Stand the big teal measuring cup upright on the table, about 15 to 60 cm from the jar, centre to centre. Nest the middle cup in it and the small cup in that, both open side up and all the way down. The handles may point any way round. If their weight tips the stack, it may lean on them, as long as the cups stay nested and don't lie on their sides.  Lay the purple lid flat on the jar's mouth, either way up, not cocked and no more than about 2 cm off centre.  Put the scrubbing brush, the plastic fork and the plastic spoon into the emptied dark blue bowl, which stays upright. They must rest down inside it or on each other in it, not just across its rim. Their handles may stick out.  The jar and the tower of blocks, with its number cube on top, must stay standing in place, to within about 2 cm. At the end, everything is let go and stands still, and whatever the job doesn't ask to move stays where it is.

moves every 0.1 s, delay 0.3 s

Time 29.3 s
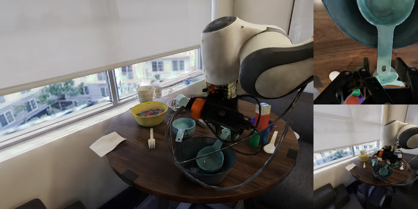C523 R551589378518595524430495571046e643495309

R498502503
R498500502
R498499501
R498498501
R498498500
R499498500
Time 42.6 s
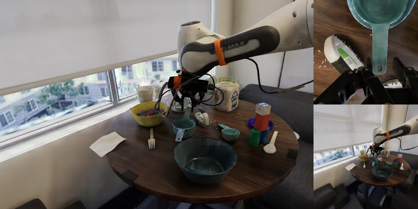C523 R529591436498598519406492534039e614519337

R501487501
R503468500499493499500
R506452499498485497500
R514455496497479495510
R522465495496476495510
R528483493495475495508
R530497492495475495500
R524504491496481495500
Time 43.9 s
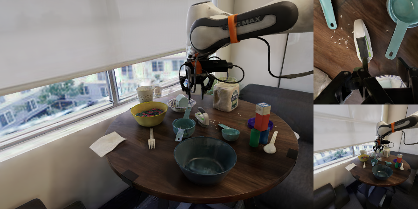C523 R538578433498599513400498499049e621514336

R512503496499492500500
R511503497499493500500
R510503497500494500500
R509502498500495500500
R508502498500496500500
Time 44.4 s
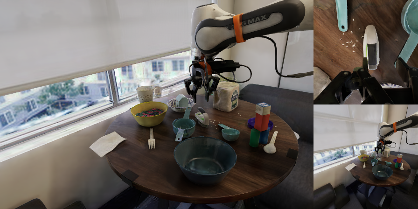C523 R543580431499599510401500487049e624511335

R507501499500497500500
R506500500500497500500
R504499501
R504499502
R503498502
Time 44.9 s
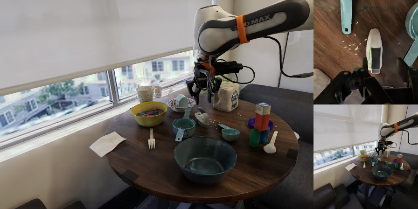C523 R544582430499600510401501485049e625509334

R503499502
R503499502
R502499502
hold
hold
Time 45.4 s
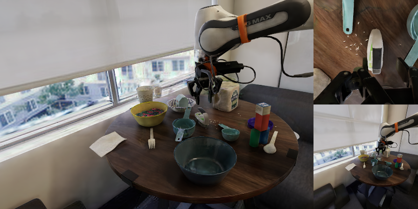C523 R545582430499600510401501484049e626509334

hold
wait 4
R499512501
R499522501
R499525502
R499526502
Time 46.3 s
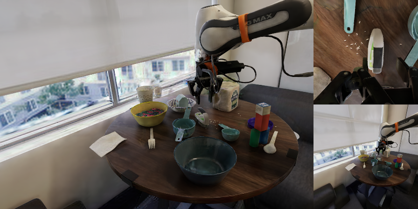C523 R545582430499600510402500482049e626509334

R498524503
R498521503
R497517504
R497514504
R497512504
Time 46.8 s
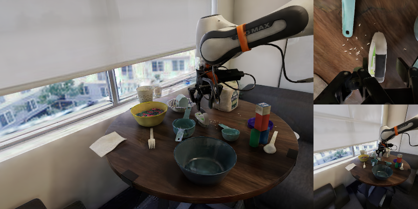C523 R546589430499600510402500482049e626509334

R497512504
R497511504
R497511504
R497511504
R497508504
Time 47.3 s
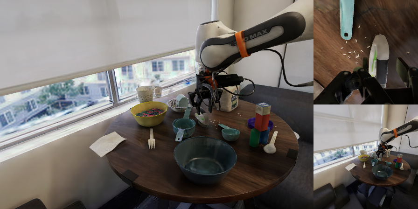C523 R546594430499600510402500482049e625510334

R497506504
R497504504
R497504504
R497504504
R498503504
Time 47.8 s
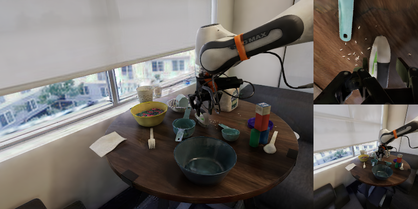C523 R546596430499600510402501482049e625510335

R498502503
R497500503
R497499502
R498498502
hold
hold
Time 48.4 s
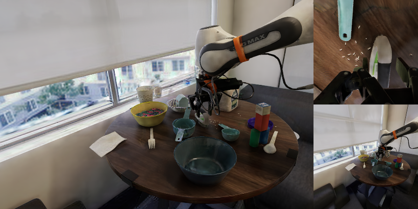C523 R545597431499600510402501482049e625511335

hold
hold
R500500498
R500500498
R501500498
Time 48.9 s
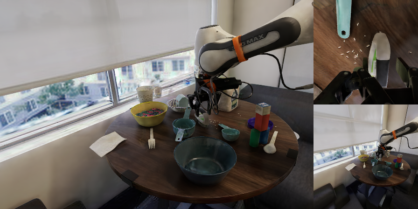C523 R545596432499599510402500482049e624511335

R501500498
R501500498
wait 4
R500500499500500501460
R500500499500500501460
R500500499500500501460
R500500499500500501464
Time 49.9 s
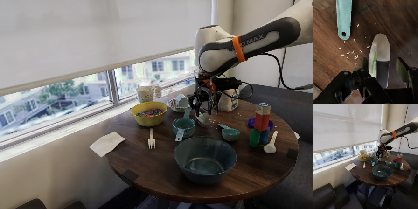C523 R545597431499600510402501483047e624511336

R500500499500500500474
R500500500500500500483
R500500500500500500486
R500500500500500500486
R500500500500500500486
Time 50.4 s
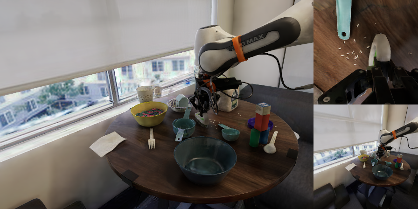C523 R545597431499600510402501483015e624511335

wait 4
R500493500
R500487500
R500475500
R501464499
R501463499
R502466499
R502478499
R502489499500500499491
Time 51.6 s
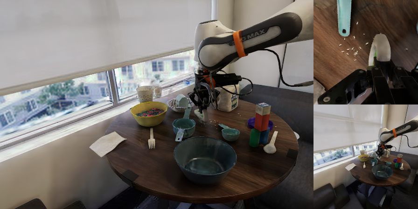C523 R545591432498599510401500483015e625511335

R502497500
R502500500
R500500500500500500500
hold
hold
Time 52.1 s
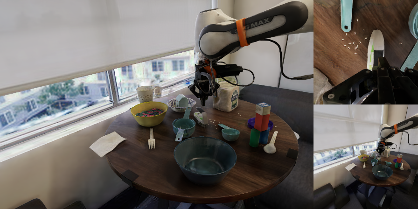C523 R545584431498599510401500483000e626510334

hold
R500500500500500500538
R500500500500500500538
R500500500500500500535
R500500500500500500526
R500500500500500500517
R500500500500500500508
hold
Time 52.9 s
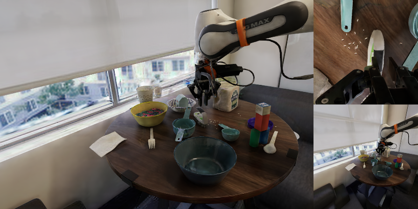C523 R545584431498599510401500483026e626510334

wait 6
R499508503503500500500
R498516506506501501500
R498515506506501501500
R499519506507501500500
R501518506507500499500
R501517506507500499500
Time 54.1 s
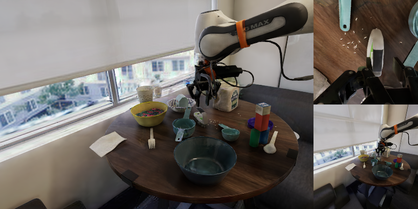C523 R544586432497599512401499483038e626510334

R502515506507500499500
R502513505505500499500
R502511505504500499500
R502510505504500499500
R502509506504500499500
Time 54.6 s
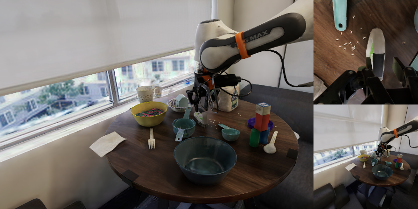C523 R543592433496599516401499484038e625510334

R501509506504500499500
R501509506504500499500
R501507506504500499500
R501506506504500499500
R501504506503500499500
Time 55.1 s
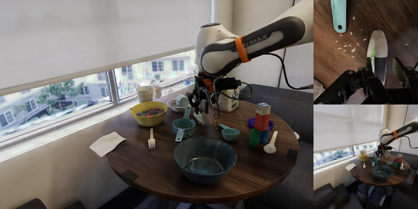C523 R543595433496599516401499484038e625510334

R501503505503499499500
R501503505503499499500
R501503505503499499500
R501503504503500499500
R500502502
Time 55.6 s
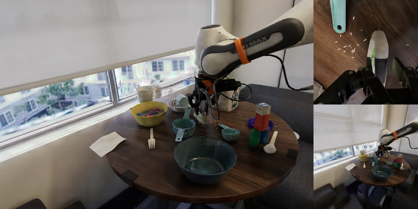C523 R543595434496598517401499485038e625510334

R500501501
hold
hold
hold
hold
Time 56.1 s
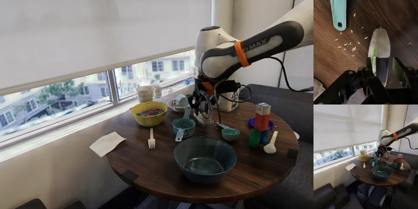C523 R544596435497598519401500484038e625510334

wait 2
R500500499500500500462
R500500499500499500462
R500500499500499500465
R500500499500499500474
R500500499500500500483
R500500499500500500485
